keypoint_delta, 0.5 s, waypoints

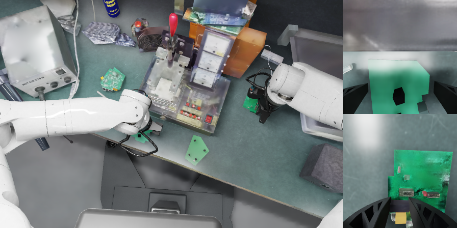R 328 867 274, -2 100 1, 38 0 93, 21. L -97 866 216, 3 99 11, 94 1 -35, 89. Camera 884, 0 96 29, 100 0 0

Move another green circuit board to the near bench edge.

R472485459505500512495500486 L473470507501502492496500505
